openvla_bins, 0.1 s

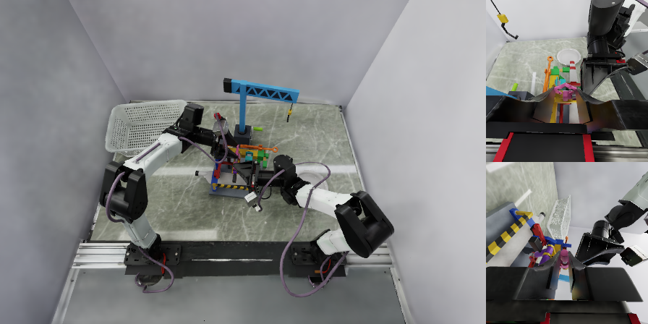R -25 23 874, -98 -4 21, -16 -53 -83, 16. L -25 -44 873, 96 23 14, -12 85 -51, 45. Camera 952, 2 -50 -86

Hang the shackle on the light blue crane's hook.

128 128 128 128 128 128 0 128 128 128 128 128 128 0
